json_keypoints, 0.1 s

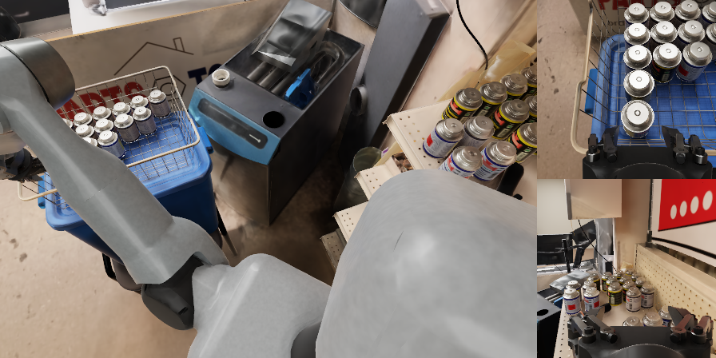R 293 -581 290, 85 45 -27, 48 -88 1, 89. L 83 807 -91, 20 30 -93, 78 -62 -3, 62. Camera -32 55 714, 42 22 -88, 46 -89 0
{"right": {"points": [191.2, -635.3, 322.6, 266.9, -532.7, 289.1, 318.9, -628.9, 290.4]}, "left": {"points": [59.4, 770.8, 20.6, 115.1, 781.5, -92.7, 51.0, 832.1, -90.0]}}

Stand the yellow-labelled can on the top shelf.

{"left": {"points": [57.7, 772.1, 21.3, 114.0, 783.0, -91.9, 49.4, 834.3, -89.0]}}
